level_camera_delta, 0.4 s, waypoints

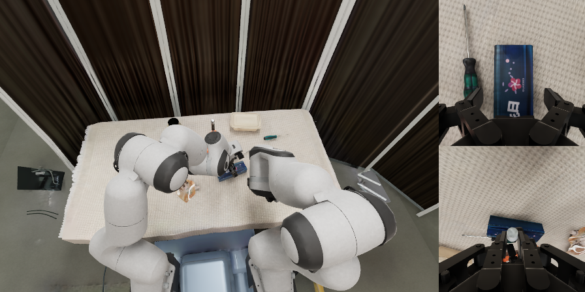R 146 1020 517, -34 82 45, -80 -1 -59, 15. L 61 1106 623, 28 95 11, 38 -1 -93, 82. Camera 1158, 0 82 57, 100 1 0

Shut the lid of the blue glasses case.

R500500500500500500485 L501503500500500500496
